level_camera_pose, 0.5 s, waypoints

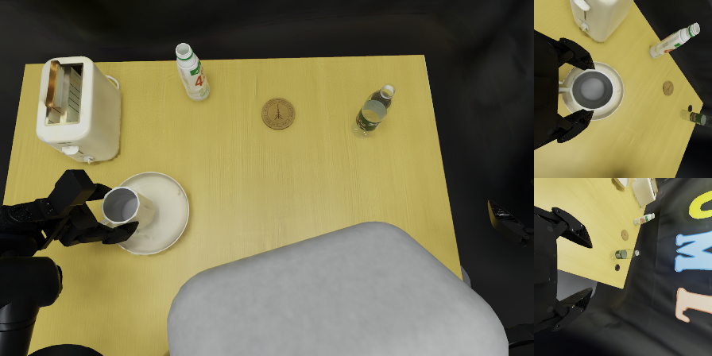R 467 636 146, -32 57 76, 91 -4 41, 92. L -316 754 128, 39 87 31, 62 0 -78, 80. Camera 891, 0 97 25, 100 0 0
R617659286468557576591496541092 L421689282539587531562500422080

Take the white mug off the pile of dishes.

L404682277539587531563500422039
